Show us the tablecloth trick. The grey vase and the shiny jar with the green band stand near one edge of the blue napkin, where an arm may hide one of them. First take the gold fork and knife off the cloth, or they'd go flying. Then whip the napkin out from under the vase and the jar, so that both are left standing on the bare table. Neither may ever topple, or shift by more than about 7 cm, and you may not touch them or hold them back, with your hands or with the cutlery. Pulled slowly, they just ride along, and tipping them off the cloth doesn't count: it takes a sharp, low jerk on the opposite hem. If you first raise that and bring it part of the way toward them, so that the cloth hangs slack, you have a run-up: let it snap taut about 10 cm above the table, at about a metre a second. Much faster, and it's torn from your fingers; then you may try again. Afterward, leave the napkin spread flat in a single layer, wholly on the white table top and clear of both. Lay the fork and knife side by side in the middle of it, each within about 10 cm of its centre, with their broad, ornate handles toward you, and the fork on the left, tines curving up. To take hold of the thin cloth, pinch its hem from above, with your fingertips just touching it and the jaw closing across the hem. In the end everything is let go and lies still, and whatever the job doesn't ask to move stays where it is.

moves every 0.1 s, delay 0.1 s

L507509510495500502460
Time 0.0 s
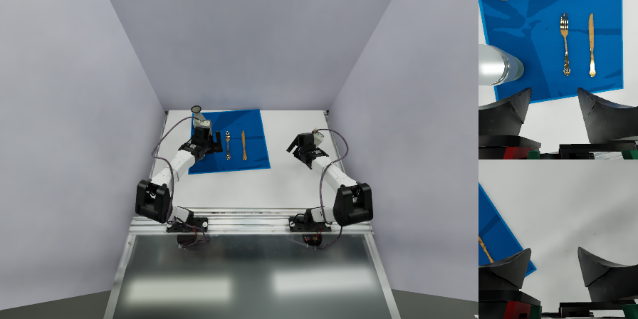C560 R580713386522569569583524450084 L465702388514569571598480500084

L514518520490499505460
L515517522490499505471
L517515528490498506500
L516510528490497506500
L514504528493496505500
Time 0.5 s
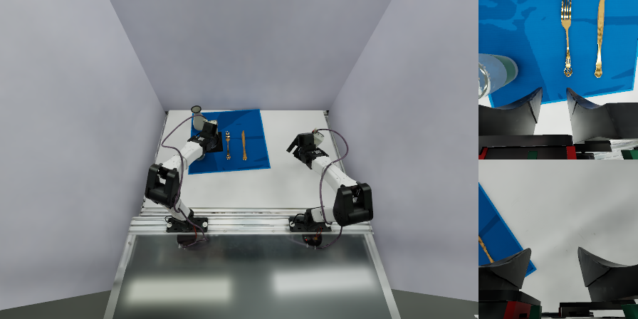C560 R580713386522570569583524450084 L470711393510579561599486501044

L515510527491496506500
L512512519489496507500
L512510522490496507500
L507506515493496505500
L504505509494497505500
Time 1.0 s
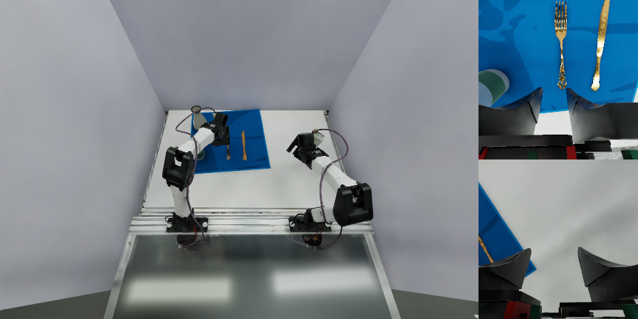C560 R580713386522570569583524450084 L477717404505586550600492504044

L503503507494497505500
L506501512496497504500
L506502512496497504500
L504503507496497504500
L503501507497497504500
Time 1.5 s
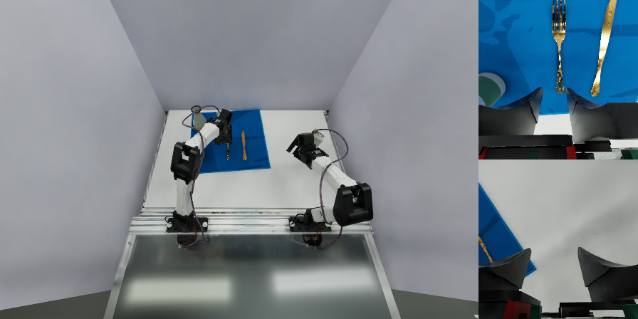C560 R580713386522570569583524450084 L479721407501590543600496505044

L502499507498498504500
L503499507498498504500
L502499507498498503500
L501499505499498503500
L500497503499498502500
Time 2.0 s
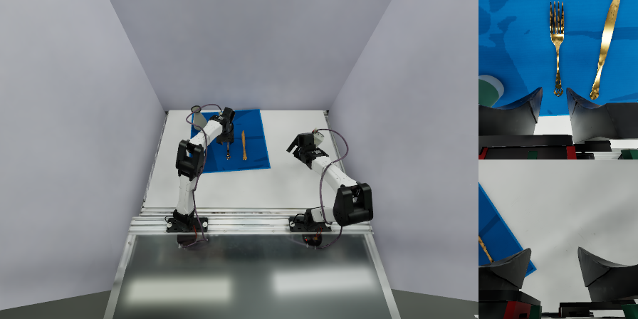C560 R580713386522570569583524450084 L480723410499592539600499506044

L499496502500498502500
L500494503501498502500
L500494504502498501500
L500495504502498501500
L500495504
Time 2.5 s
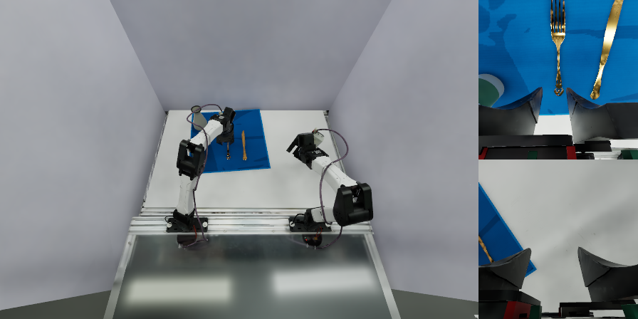C560 R580713386522570569583524450084 L480723409498592538600500506044

L500497503
hold
hold
hold
hold
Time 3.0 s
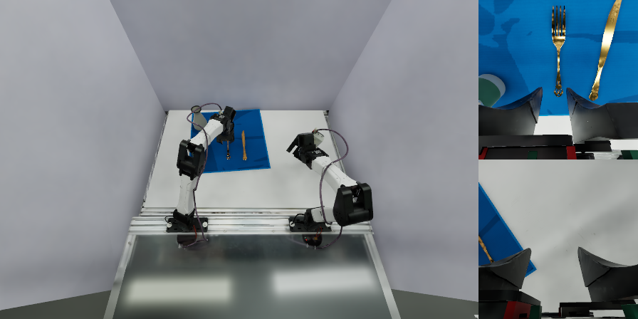C560 R580713386522570569583524450084 L480722410496592540600501508044

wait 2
L502513502497500500500
L503524503494501499500
L503525503494501499500
L502527501493501499500
L503521500494502497500
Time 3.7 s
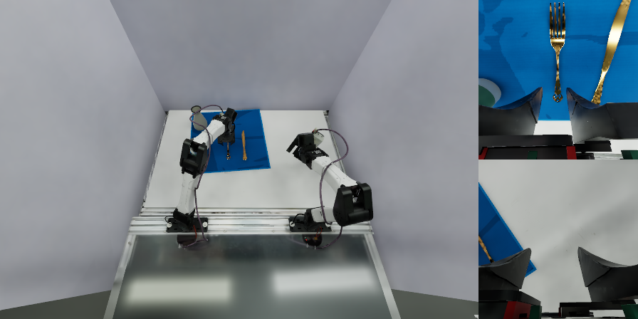C560 R580713386522570569583524450084 L481728411495593536600503508044

L504515503495502496500
L504514503496502496500
L502510502497501497500
L500508501497501497500
L499507501498501498500
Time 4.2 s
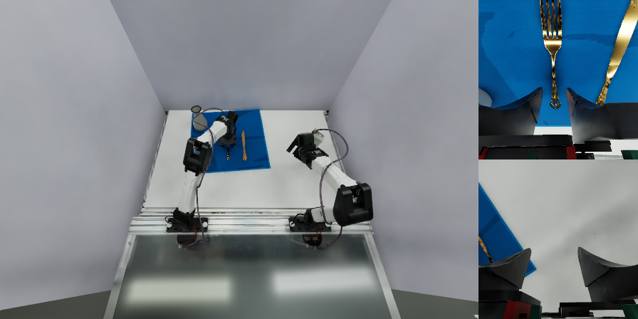C560 R580713386522570569583524450084 L482735411496595531600503507044

L499506501498501498500
L499508501498501498500
L499509501498501498500
L499509502498501498500
L499507502499501497500
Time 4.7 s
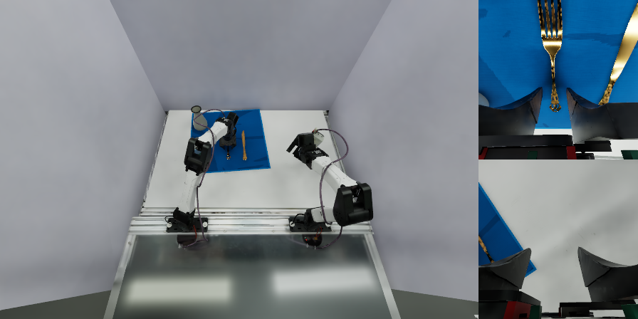C560 R580713386522570569583524450084 L482738411495596529600503506044

L500504503499501497500
L500501503500501497500
L499500503
L499500503
L499500503
L499500503
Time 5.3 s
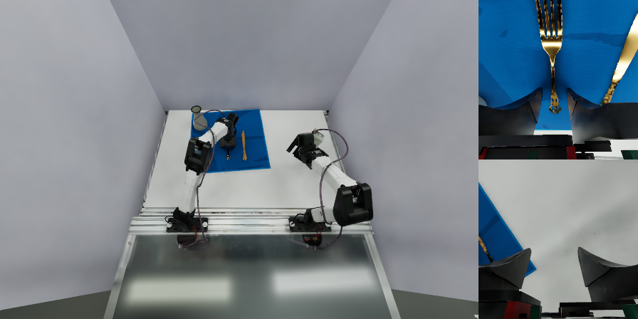C560 R580713386522570569583524450084 L482739411496596528600503506044

hold
hold
hold
hold
hold
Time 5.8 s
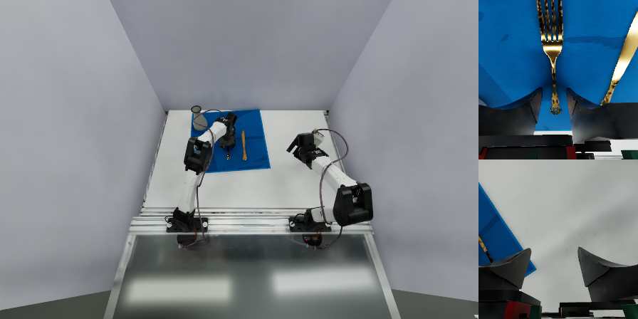C560 R580713386522570569583524450084 L482739412498596528600501506044

hold
L500503499
L500505499
L500505499
L500505498
L499505497
L499506496
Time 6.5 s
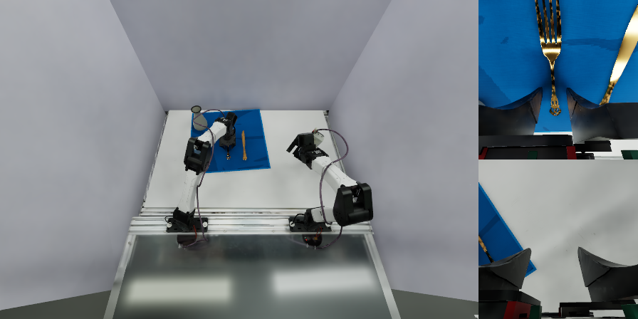C560 R580713386522570569583524450084 L482739413498596529600500506044

L499505496
L499505496
L499505496
L499505496
L499505496
L499504497
L499504497
L499503497
L499503497
L498503497
L498503497
L498503497
L499502497
L498503497
L498502498
L498502497
L499502497
L499505497
L499507497
L498507497
L498507497
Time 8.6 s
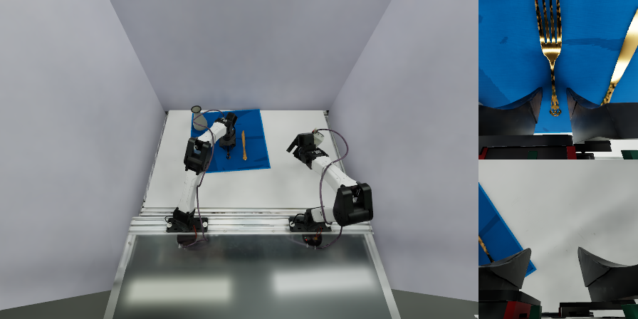C560 R580713386522570569583524450084 L482740413498596529600500506044

L498507497
L498507497
L499507497
L499506497
L499506497
L498506498
L498507498
L498506498
L499506497
L499506497
L499506497
L498506498
L498502498498500501488
L499498497498500501488
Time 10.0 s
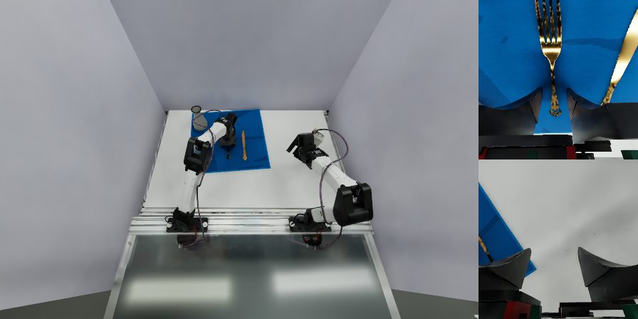C560 R580713386522570569583524450084 L482740413498595530600500506043

L499499497498500501478
L499499497498500501486
L498499497498499501490
L498499497
L498499497
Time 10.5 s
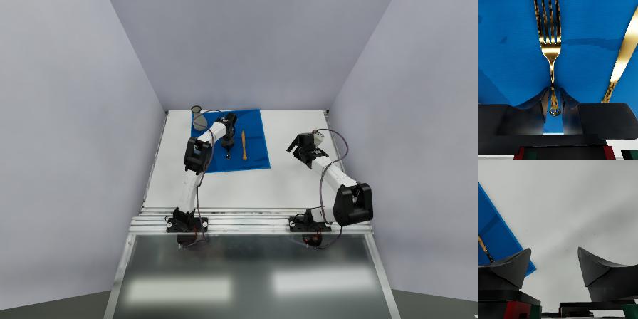C560 R580713386522570569583524450084 L482739413499595530600500506021

L498499497
L498499498499500501479
L499499499499500501480
L499499500500500501488
L499499501500500501493
L499499501500500500493
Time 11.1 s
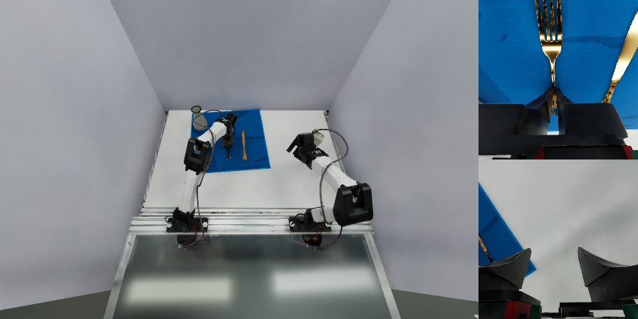C560 R580713386522570569583524450084 L482739412498596528600500506008

L499499502501500500493
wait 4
L500492500502500500493
L500485500503500499493
L497472494505500499493
L494459488507500498493
L493447484508501497493
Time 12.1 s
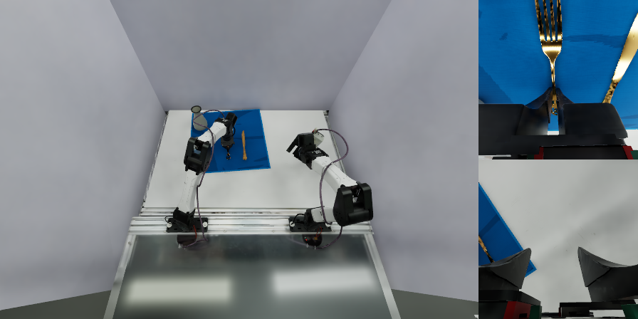C560 R580713386522570569583524450084 L481739410497596527600501506008

L494446481513509496493
L494451479517516496493
L492464472518522498493
L496471475519525497493
L503476490519522496493
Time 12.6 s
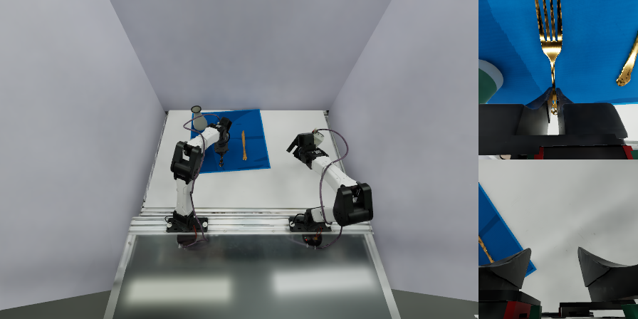C560 R580713386522570569583524450084 L473731394498596529600504494008

L504477491519522496493
L504478490520523495493
L505479490517521495493
L504477486517522495493
L505476487519524494493
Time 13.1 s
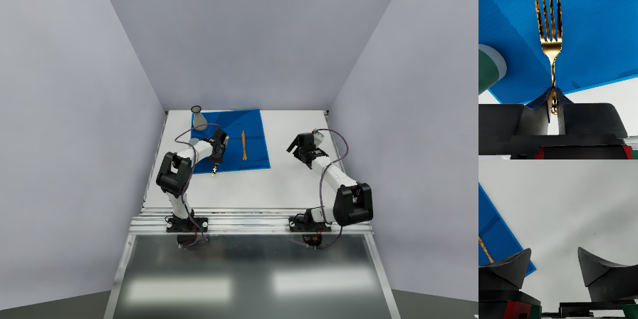C560 R580713386522570569583524450084 L468731381502593537596509472008

L506481488517521494493
R485502503498498499460 L507481487515521494493
R471503505496496497460 L509480493516520494493
R458504508494494496464 L508484488515521494493
R465497510497496497490 L509484491513517494493
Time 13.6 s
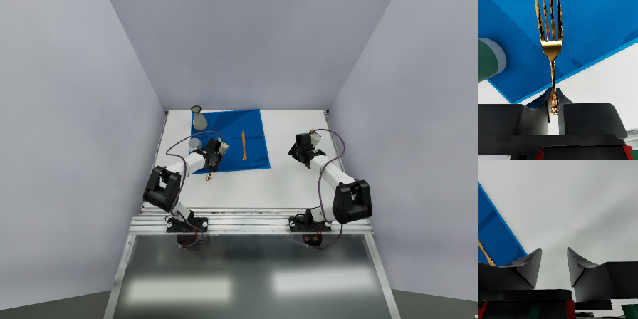C560 R575716386520572566585521452044 L464730371510590543588513454008

R468493511498498496494 L509483492514518494493
R469493511498499496500 L509484491514518494493
R461495512497497494500 L506486484514520494493
R467496509497497496500 L508485490512517494493
R470497507497498495500 L509485491513518494493
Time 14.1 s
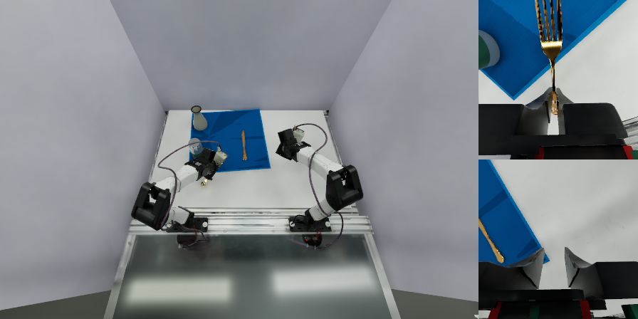C560 R559717389516576563590515459037 L461730361517587547578517440008

R470496508497499495500 L508487489512519495493
R461496511496497494500 L504490480512520495493
R467496508497498495500 L507488487511517495493
R470498508496497494500 L506489485510518495493
R471498509496497494500 L505492482509519496493
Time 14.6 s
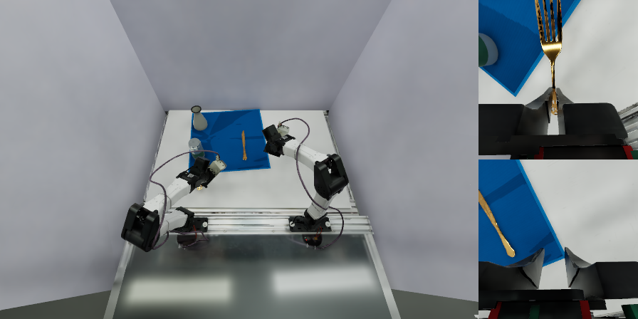C560 R545719392514580558593509465037 L459728353525583551567523429008

R463497513495496493500 L502495475509521497493
R470498510497497494500 L504494480508517496493
R471499510497495494500 L504495482508517497493
R474499512498493495500 L503498482507518497493
R467498521499491495500 L501501477507520498493
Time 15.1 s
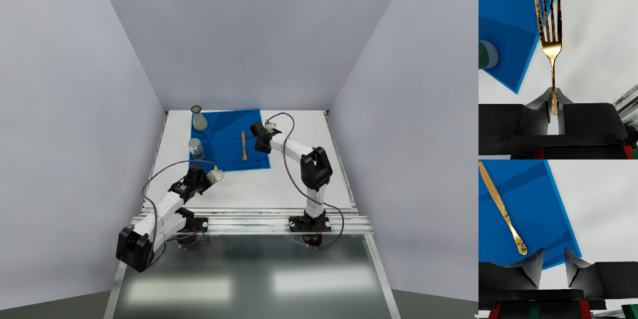C560 R532720397514583554596503471037 L457727345533579552554529421008

R472498516499492496500 L503499482506517497493
R472500517499489496500 L506500486501514498493
R472501519499487497500 L508505488494510499493
R468499526499485498500 L506509488490508500493
R472500521499487499500 L507504492493506499493
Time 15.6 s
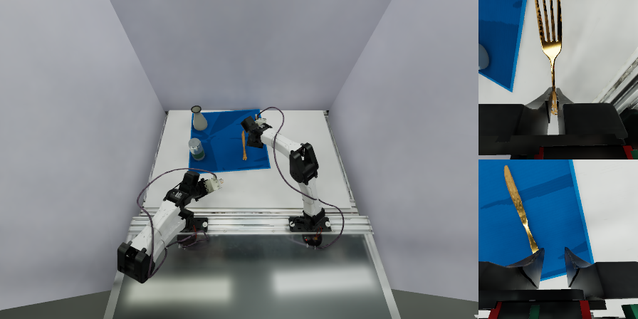C560 R522722406510583555598500481037 L454730337536581546542530414008

R476501516499487498500 L509500497495505497493
R481500511498488498500 L511496502497504496493
R481497513499489499500 L512496505498504496493
R482497512499490499500 L513494507499503495493
R486499508499492499500 L514490510501503494493
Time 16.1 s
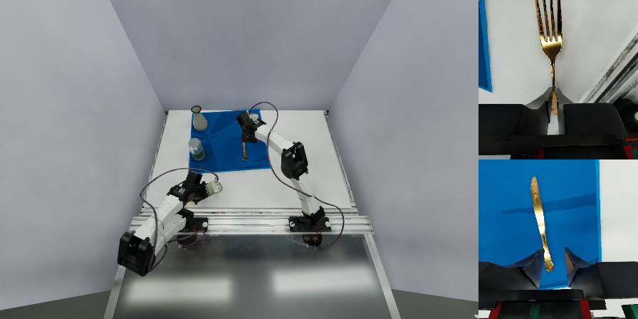C560 R513723415504583556600500493037 L452736332531590532539519410008

R489499506499493499500 L514488511503503493493
R491498504499494499500 L515487512503503493493
R491497505499494499500 L515488511503503493493
R491497506500495499500 L514488511503503493493
R492498506500495499500 L514489511503503493493
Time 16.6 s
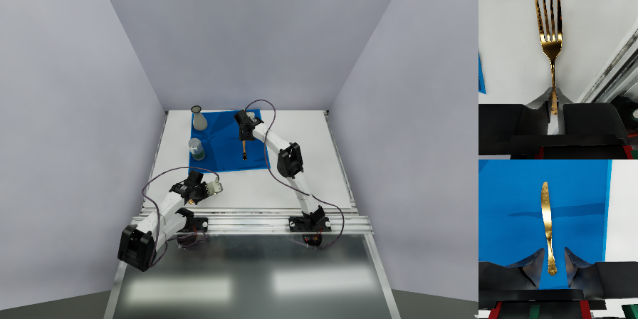C560 R510724418500583555600500499037 L451738331529592527539515409008

R494498502499496499500 L515488512504503493493
R496498500499497499500 L515487512505503493493
R497497499 L515486513506503492493
R498496499 L515486513506502492493
R497496499 L515486513506502492493
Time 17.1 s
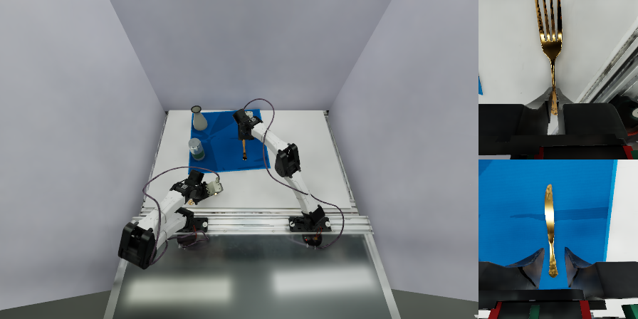C560 R509724419500584555600499502037 L451738331528593525539513409008

R497496500 L515486513506503492493
R497497500 L514487512506502493493
R497498500 L511491510505502494493
R498499499 L507495506503501496493
R499501498 L504498504
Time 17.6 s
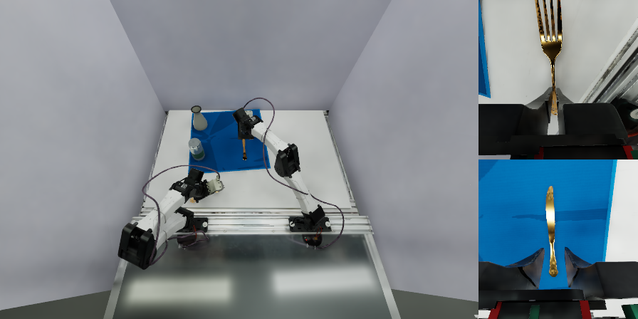C560 R508723420499583555600499503037 L454736333533590528538514409008

R499501498 L501499502
R499501498
R499501498
hold
hold
hold
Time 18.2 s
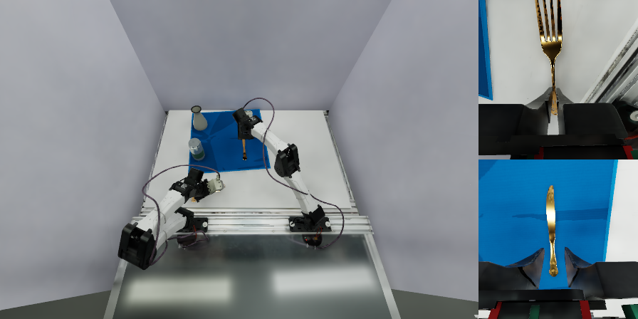C560 R508724419499584555600499503037 L455735334535589529538514409008

hold
R500497501
R499496502
R499495502
R499496502
R499496502 L499504499495500503493
R499496502 L499507499491500504493
R499496502 L499509499488500506493
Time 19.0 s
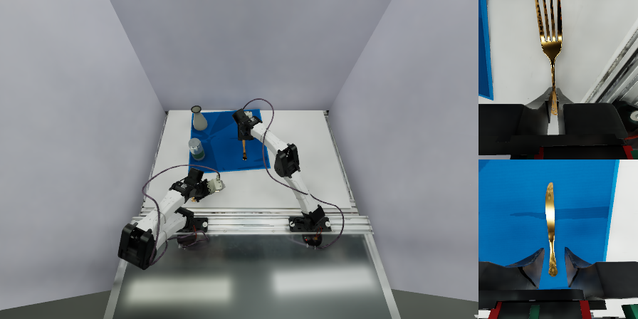C560 R508725419500584554600498503037 L455735334535589528537514408008

R499496501 L498512497485500507493
R499496501 L498511497487500506493
R499496501 L498509497489499505493
R499496501 L498506497493500504493
R500496501 L498504496496500503493
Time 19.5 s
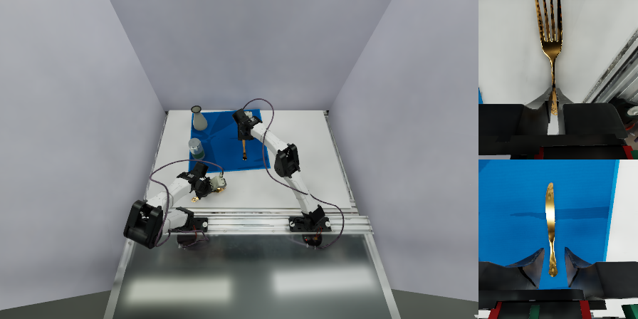C560 R508725419500584554600498503037 L455739334529595513537501407008

R500497501 L497503495497500502523
R499497501 L497502496498499502523
R499497501 L497502496498499502520
R500497501 L497502495
R500497501 L497502496
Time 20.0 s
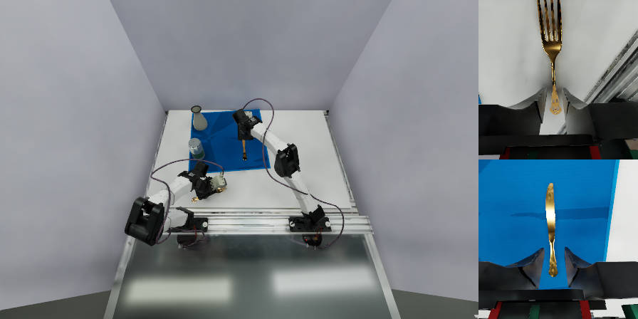C560 R508724419500584554600498503037 L455739334528595512537500407029

R500498501 L497502496
R500498501 L497502496
L498501496
L498501497
L499496498504500498500
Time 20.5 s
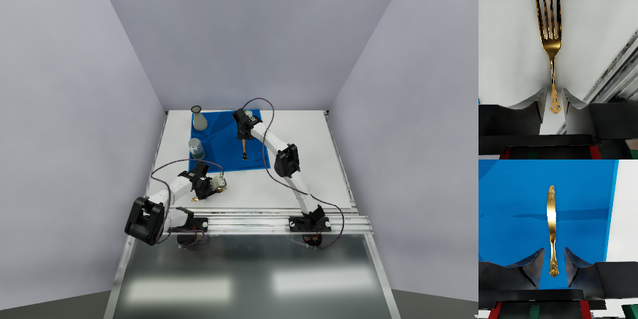C560 R508723419499584555600499503037 L455739334527596511537500407029

L500492500509500496500
L500485500516500493500
L499483498519500491500
L498484495520500491500
L498485495520500491500
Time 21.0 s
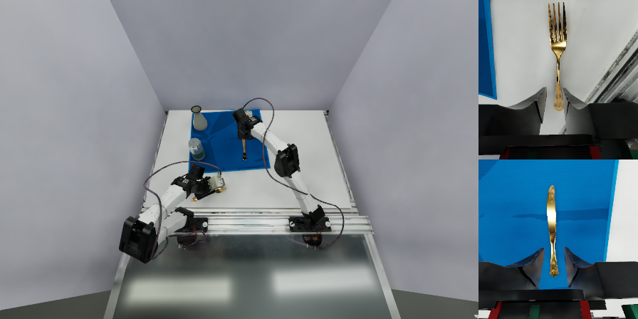C560 R508723419499584555600499503037 L455732336534590529538515409029

L497489497519501492500
L496492500519501492500
R499514499499500500500 L489499513507504498510
R496527498498500500500 L484503524497509504510
R496528498 L488506523493510505508
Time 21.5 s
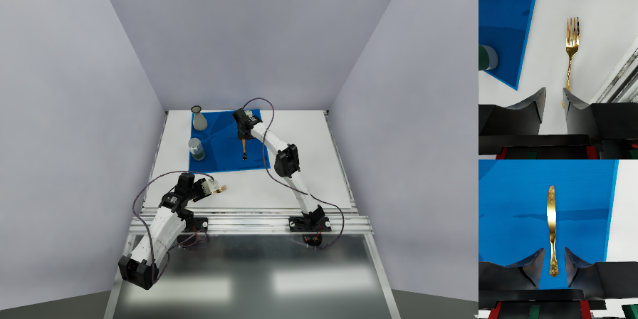C560 R508724419499584555600499503037 L452726337540577550542533416035

R495532497497500501500 L492499532495515505500
R493533499 L493494540500517503500
R493537498497500501500 L489492547500516504500
R494535497497500500500 L484498549497515505500
R495532497497500500500 L484500546496516506500
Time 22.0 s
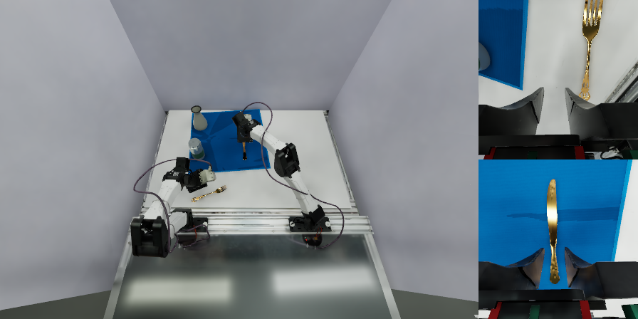C560 R507731419498584554600500504037 L444729347535589530532519407039

R497534496496501499500 L484498542498515505500
R498535494495501498500 L489496531500512503500
R499534494495501498500 L489500521498510504500
R499532494495500498500 L489501514497509504500
R499528494496500499500 L488502515496507504500
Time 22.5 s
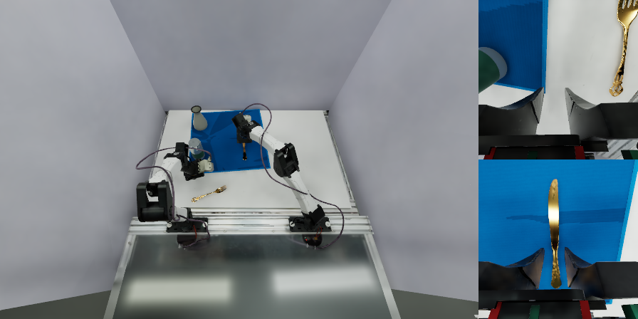C560 R506733420498584554600500504037 L440729361532592520519514403039

R499527495496500499500 L488502514496506504500
R499528495496500498500 L489501510497505503500
R500527494496500498500 L491501508497505503500
R500527494496500498500 L491501506497504502500
R500527495496500498500 L492501506497503502500
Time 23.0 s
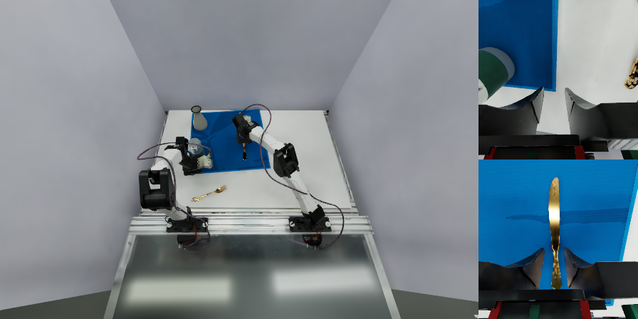C560 R506734420497584554600501504037 L437730366529595514513511401039

R500527494496500498500 L492501505497503502500
R500528494496500498500 L492501504498503502500
R500527494496500498500 L494500502498503501500
R500527494496500498500 L495500500
R501528494496500498500 L496500499
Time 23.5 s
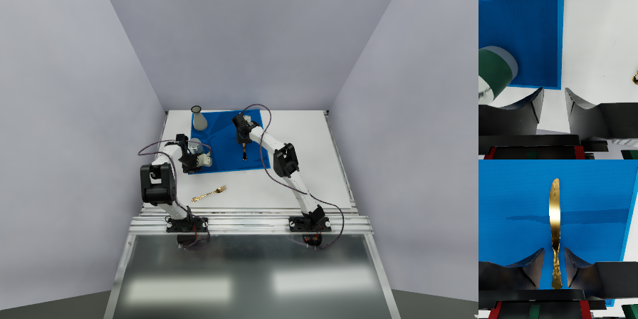C560 R506734420497584554600501504037 L435731369527596511510509401039

R501528494496500498500 L497500498
R501526494496500498500 L497500498
R500518495497501498500 L498500499
R499508497
R500508497
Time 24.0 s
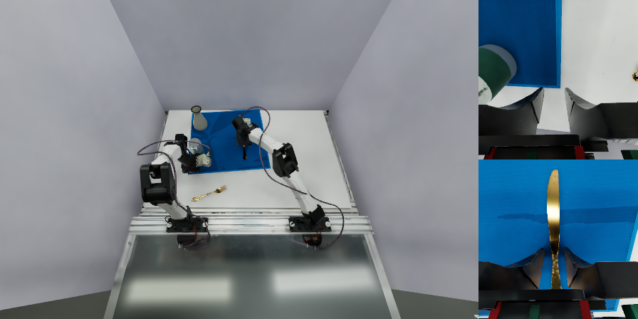C560 R506739419498585552600500504037 L434730369527596510509508401039

R500508497
R500507497
R500507497
R500507497
R501507497
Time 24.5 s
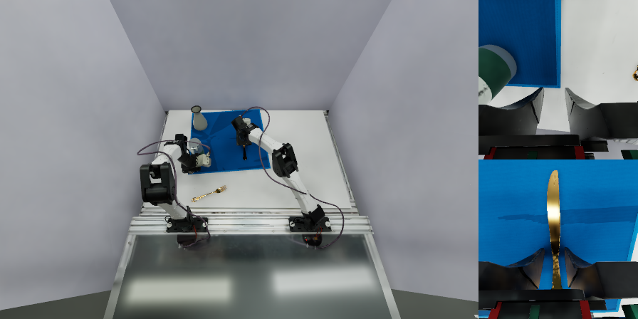C560 R506739419499585553600500503037 L434730369527596510509508401039

R501507496
R501506496
R501507496
R501506496
R501506496
R501505496498499499494 L501509499499500500500
R501504496498499499494 L501516499497500500500
R502503496498499499495 L501520498496500500500
R503503496 L502521497496500500500
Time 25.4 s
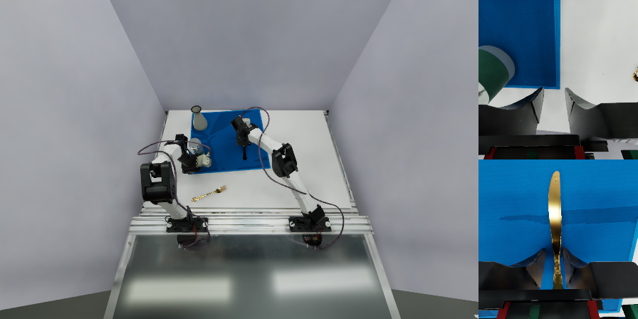C560 R505739420499585553600500503032 L434732368527596508509506401039

R503503496497499499500 L502516497
R503503496497499499489 L502514497498501500500
R503503496497499499489 L502515495
R503503496497499499492 L502515493496501500500
R503503496497499499479 L502515493496500500500
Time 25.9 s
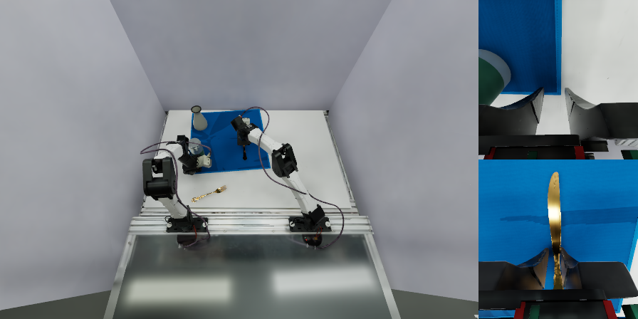C560 R505739420499585553600500503021 L434736369528596505509503400039

R504503496497499499480 L502515493496500500500
R503503496498499499488 L502515494497500500500
R503503496498499499489 L502512494
R503503496498499499489 L502508494
R503503496 L502507493
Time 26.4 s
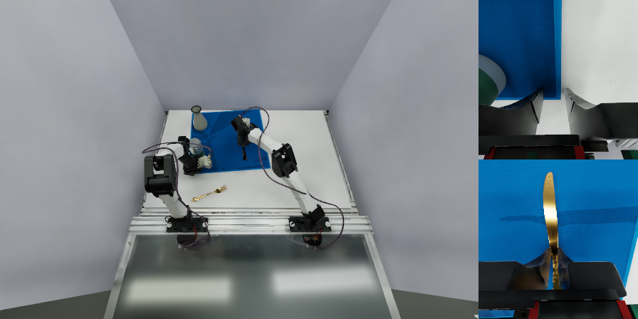C560 R505739420499585553600500503013 L434740369528596503508501400039

R503502496 L502507492
R503502496 L502507492
R503502496 L502507492
R503502496 L502506492
R502502496 L502506492
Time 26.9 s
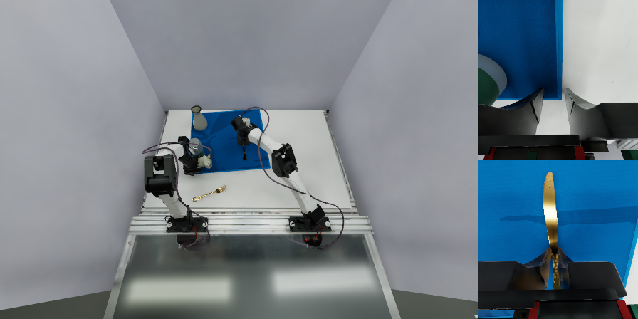C560 R505739420499585553600500503013 L434740370528596504508501400039

R502502496 L501506492
R503502496 L501506492497500500500
R503502496 L500506492497500500500
R503502496 L500506492497500500500
R503502496 L500506492497500500500
R503495496 L501501491497500500500
R503488496500500501490 L501497491497500500500
R505474491 L501497491497500500500
R508461487502500503490 L501497492
R510451486504500503490 L501497492
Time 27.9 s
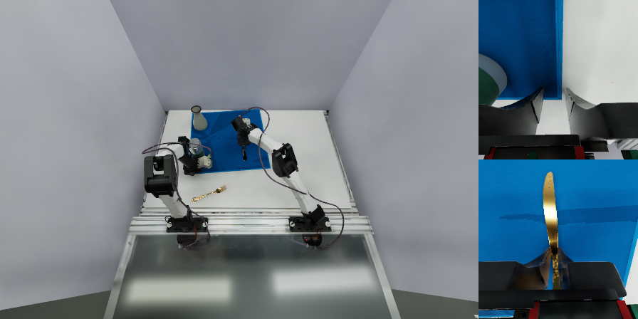C560 R506739418498585552600500503013 L434740370528596504508502400039

R515450479507494503490 L501497492
R517448479511489504490 L500497492
R512447486514488505490 L500498493
R508447493517485507490 L500499495
R504448500521484509490 L500500497
